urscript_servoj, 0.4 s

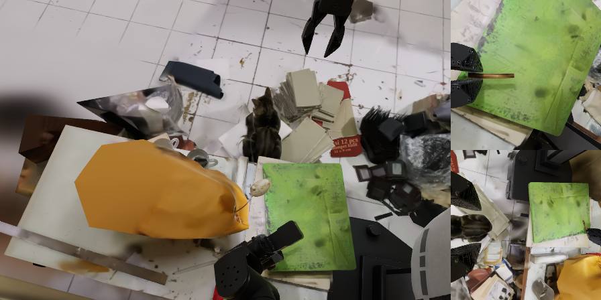R joints 13 -104 14 -63 -49 -44 81, 342 -544 308, 5 48 -87, 99 8 10, 49. L joints 91 166 51 -74 34 -8 -55, 348 -15 66, -41 -23 -88, -61 79 8, 8. Camera 481 103 1050, 7 -38 -92, -98 -19 0
servoj([0.2283, -1.8235, 0.2529, -1.1054, -0.8576, -0.7750, 1.4167]) # right
rq_move(121) # right
servoj([1.5875, 2.9043, 0.8950, -1.2981, 0.5855, -0.1428, -0.9556]) # left
rq_move(233) # left

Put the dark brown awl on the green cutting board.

rq_move(118) # right
servoj([1.5897, 2.9053, 0.9425, -1.4973, 0.5687, 0.0425, -0.8925]) # left
rq_move(255) # left
